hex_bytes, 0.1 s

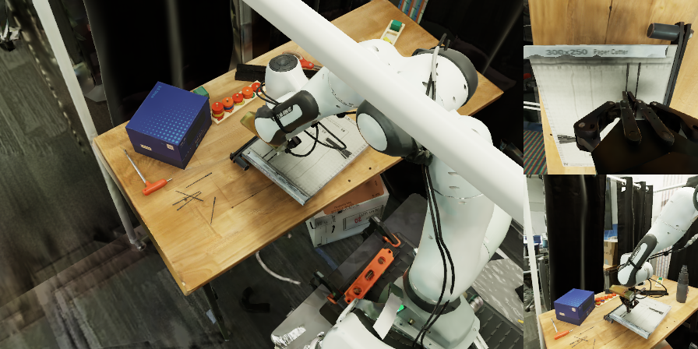R 47 1172 840, 0 100 0, -71 0 71, 1. Camera 1234, -1 84 54, 100 1 0

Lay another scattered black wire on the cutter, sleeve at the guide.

8078017FF800800800CC7
